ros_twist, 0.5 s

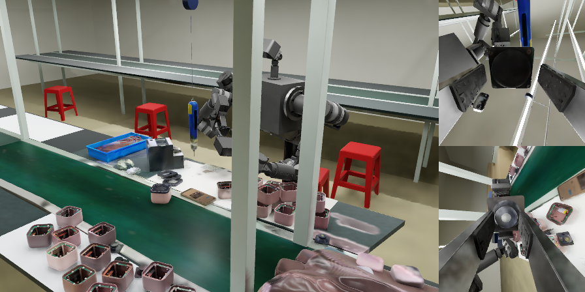R 358 55 311, 40 84 -36, 5 -41 -91, 29. L 373 89 303, -21 -93 31, 97 -15 21, 67. Camera 1340 1479 853, -53 -78 -34, -83 56 0

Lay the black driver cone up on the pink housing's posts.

right_twist: {linear: {x: 0.001, y: -0.001, z: 0.000}, angular: {x: 0.00, y: 0.00, z: 0.00}}
right_gripper: {position: 0.015}
left_twist: {linear: {x: -0.003, y: -0.003, z: 0.000}, angular: {x: 0.00, y: 0.00, z: 0.00}}
left_gripper: {position: 0.040}
